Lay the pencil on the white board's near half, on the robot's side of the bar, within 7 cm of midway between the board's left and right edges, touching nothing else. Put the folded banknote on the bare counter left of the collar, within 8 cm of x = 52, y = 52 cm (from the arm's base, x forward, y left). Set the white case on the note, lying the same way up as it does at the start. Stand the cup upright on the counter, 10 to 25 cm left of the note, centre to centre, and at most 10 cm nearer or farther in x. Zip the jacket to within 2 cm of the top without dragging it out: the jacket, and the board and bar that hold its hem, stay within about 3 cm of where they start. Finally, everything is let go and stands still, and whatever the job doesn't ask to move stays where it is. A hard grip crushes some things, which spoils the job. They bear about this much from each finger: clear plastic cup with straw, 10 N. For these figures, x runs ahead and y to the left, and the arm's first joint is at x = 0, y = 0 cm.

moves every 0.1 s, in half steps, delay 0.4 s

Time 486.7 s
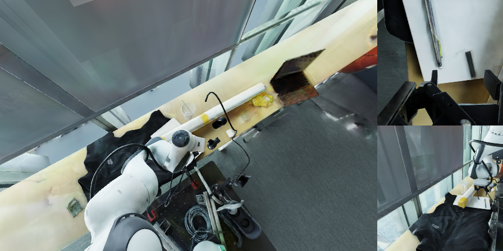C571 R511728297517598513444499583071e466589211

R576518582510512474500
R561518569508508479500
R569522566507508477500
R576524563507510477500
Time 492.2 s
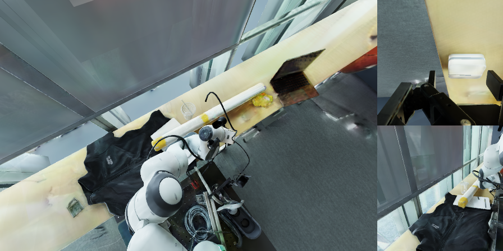C571 R572739318556580523460502591070e477626233

R511526526501494497500
R506524524501494497500
R503522523501494497500
R503520521501494497500
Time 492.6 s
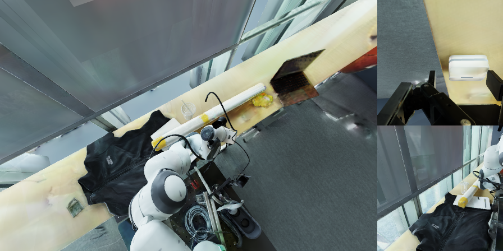C571 R574741319555580523460501592070e479627234

R504520518501494497500
R504520518
R505518515501496497460
R506512513501498497460
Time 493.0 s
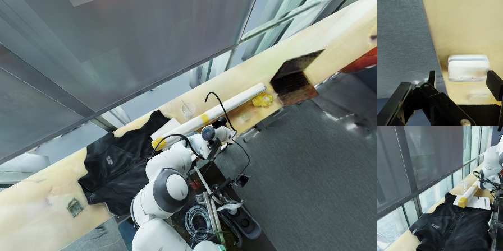C571 R575742320555580523460501592070e480628235

R503506507502500499460
R500500504502500499460e505498502
R497500499500502500460
R497500497501502502460
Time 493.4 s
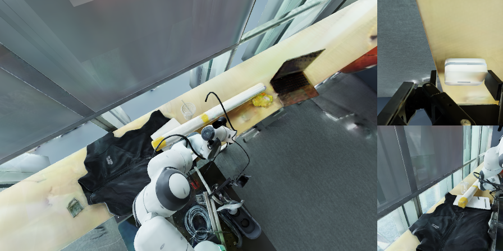C571 R575744322555579525458502591057e481629235

R497500497501502502460
R497500497
R497500497
R497500497
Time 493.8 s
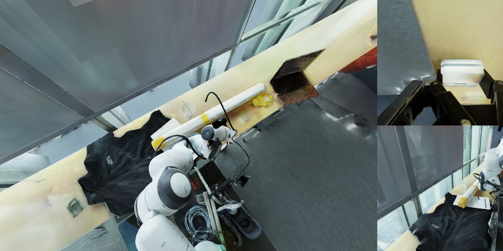C571 R576745323556579525457501590052e482630236

R497500497
R492496497
R488492499
R484486498
R484486498
R482482499
R483478497
R483474497
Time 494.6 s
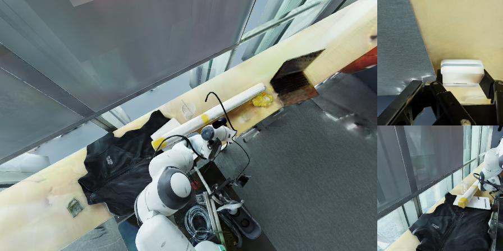C571 R575744323556579525458501591052e482630236

R487474495
R493476490
R499478487e491478495
R502478486
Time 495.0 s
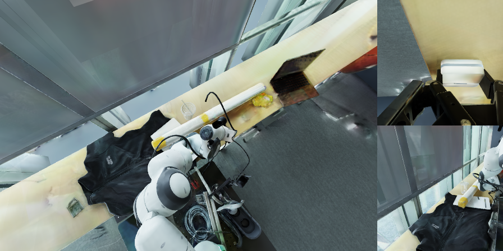C571 R573744324555579526457500591052e481630235

R502480486
R503480488
R501482488
R500486491
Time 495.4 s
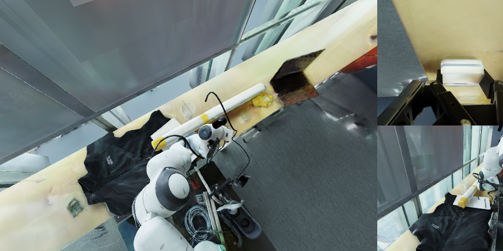C571 R571744324555579527457499590052e481629235

R499492494
R498498496
hold
hold
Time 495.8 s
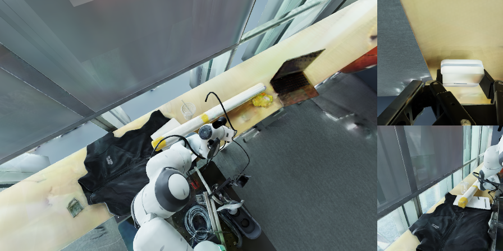C571 R572741323556579526458500591052e480627235

hold
R503502503
R502502504
R502502504
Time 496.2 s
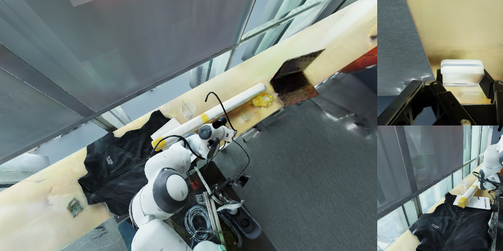C571 R572741322556579525458501591052e480626235

R502502504
R502502504
R502502504
R502502504
R502502504
R502502504
R502502504
R502502504
R502502504
R502504504
R501504502
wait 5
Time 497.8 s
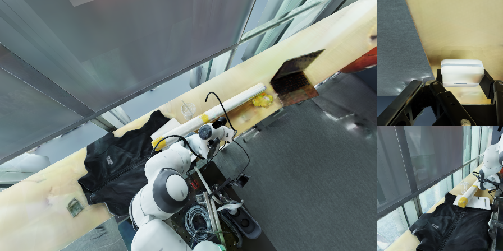C571 R572741323556579525458501591052e480626235

hold
R471490500501500497490
R442480497
R441480495502500495490
R426476487501500493490
R423474475502500490490
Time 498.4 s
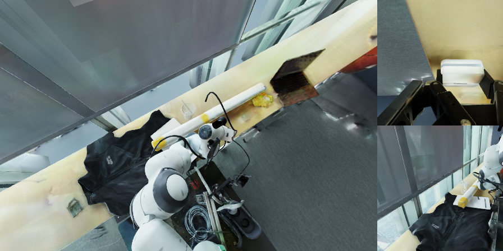C571 R572741323556579525458501591052e479627234

R430472470502502490490
R425470463500500491490
R423468460501498493490
R424466457499496494490
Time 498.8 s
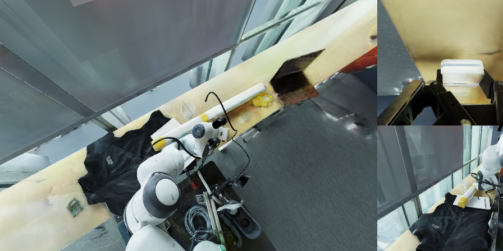C571 R561739325556578527457500590052e472627229

R424466451498494496490
R422466447497492499490
R418466442496492502490
R433468447497494503490
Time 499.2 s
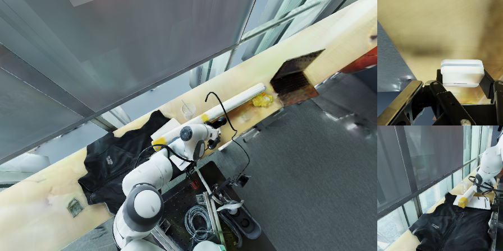C571 R549737323557577529455500589052e464627222

R429468444498494505490e468436448
R427468443496496506490
R419468440496494506490
R429472444498496505490
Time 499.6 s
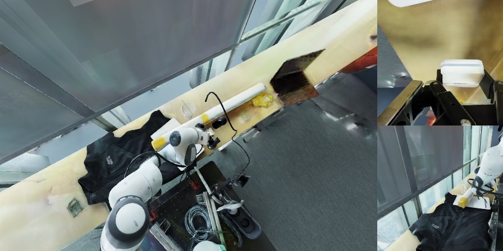C571 R536734318557576532450501586052e457625212

R428474440495496504490
R424476437495496504490
R419474435495496504490
R433476442495496504490
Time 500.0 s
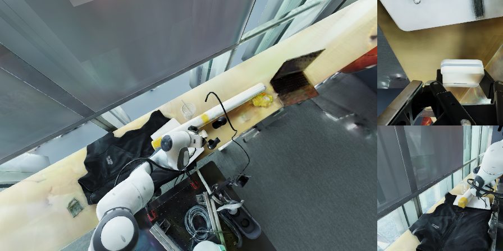C571 R525731314554577534446500584052e452621205

R432476440495486504490
R430478441493476505490
R430478441493470505490
R422480438493468505490
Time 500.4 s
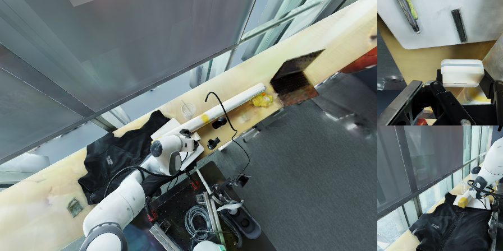C571 R514730310553577536443500583052e449618198

R417478436492470506490
R412478434493470505490
R429478444495476504490
R431480443495476504490
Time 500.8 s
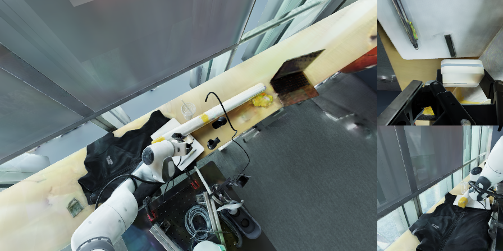C571 R502728304547578540434501575052e446613190

R428480442495474502490
R421480441495472502490
R435480446495476502490
R434480444495476502490
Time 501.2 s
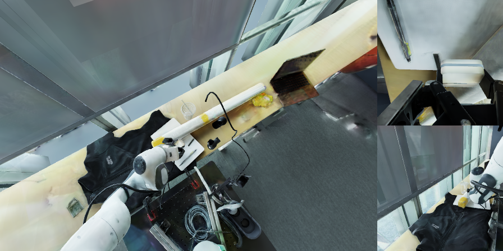C571 R491727299542580543427501568052e446608184

R431480443495474502490
R423480440496472502490
R436482445497476503490
R434482444497476503490
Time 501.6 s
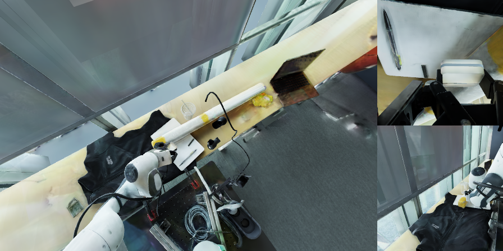C571 R478727293536581546419502559052e446604178

R433482442496474502490
R425482439495472502490
R439482446496476502490
R437482442496476502490
